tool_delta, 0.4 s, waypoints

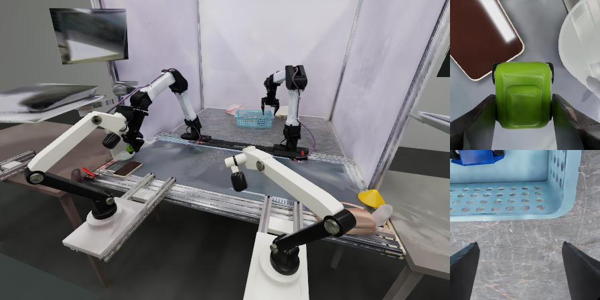R 317 433 1403, 3 94 35, 99 3 -16, 74. L -466 459 906, -46 88 -11, -67 -25 70, 46. Camera 550, 0 46 89, 100 0 0

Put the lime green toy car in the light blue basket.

R439564455502499508501 L393544451505490535455
